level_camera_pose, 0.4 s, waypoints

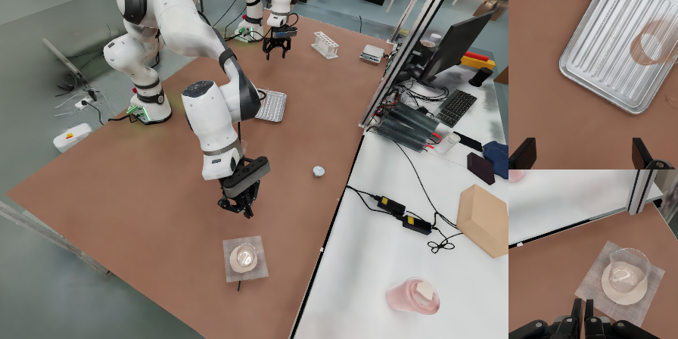R 22 595 284, 34 86 -38, -75 0 -66, 8. L 161 657 1233, 3 100 -9, -95 0 -31, 87. Camera 853, 6 81 59, 100 -7 0
R506649321534586462425500434008 L540664558503600491405500469087

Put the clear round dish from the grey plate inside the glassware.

R503648307528587458417500445003 L546659572503600491405500469088
